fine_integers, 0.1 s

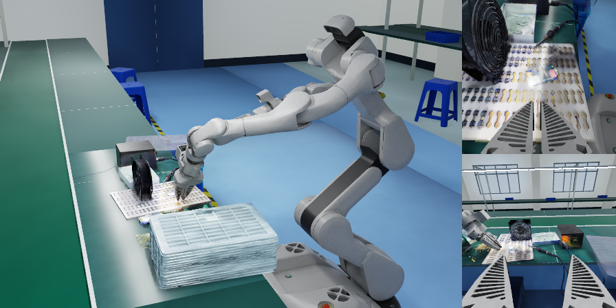R 348 -249 195, 95 2 -32, 1 -100 -3, 119. L 646 -12 27, 8 -55 -83, -99 -15 1, 12. Camera 1061 1690 833, -32 -88 -34, -94 34 0
34819,-24946,19547,-25303,157,-18132,11897,64559,-1236,2691,20377,-17465,6189,1218

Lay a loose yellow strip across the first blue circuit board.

34819,-24946,19547,-25303,156,-18132,11897,64437,-1313,2616,20342,-17518,6204,440
